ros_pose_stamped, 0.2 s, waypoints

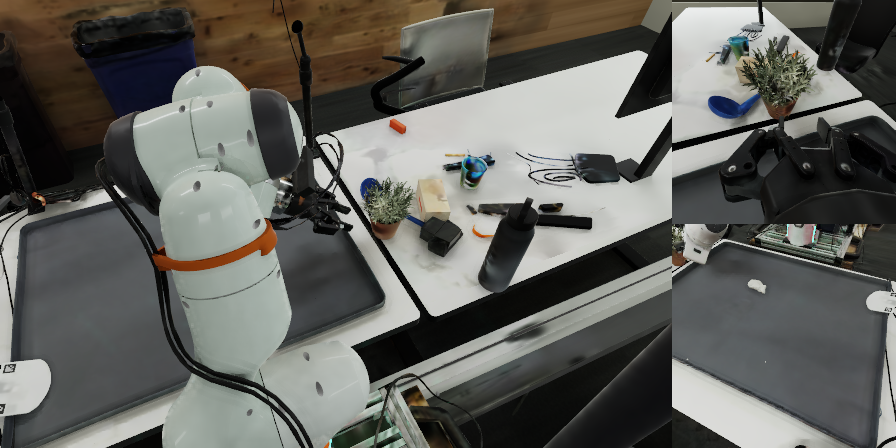R 458 -312 89, -28 -82 -50, -95 33 0, 55. Camera -210 -4 880, 62 -26 -74, -39 -92 -1
pose: {position: {x: 0.4576, y: -0.3121, z: 0.0891}, orientation: {x: 0.503, y: -0.707, z: 0.291, w: 0.404}}
gripper: {position: 0.0549}

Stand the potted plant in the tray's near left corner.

pose: {position: {x: 0.4625, y: -0.3372, z: 0.0789}, orientation: {x: 0.560, y: -0.692, z: 0.307, w: 0.335}}
gripper: {position: 0.0882}
